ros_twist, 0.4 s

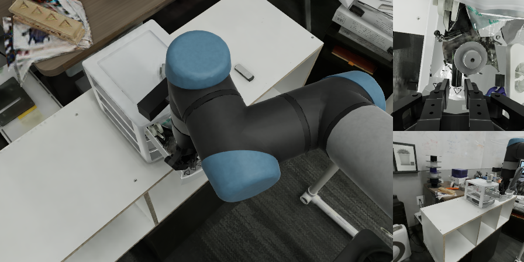R 520 -39 147, 1 0 -100, 15 -99 0, 20. Camera 316 141 785, 34 -30 -89, -65 -76 1

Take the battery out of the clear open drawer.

twist: {linear: {x: 0.000, y: 0.000, z: -0.012}, angular: {x: 0.00, y: 0.00, z: 0.00}}
gripper: {position: 0.020}
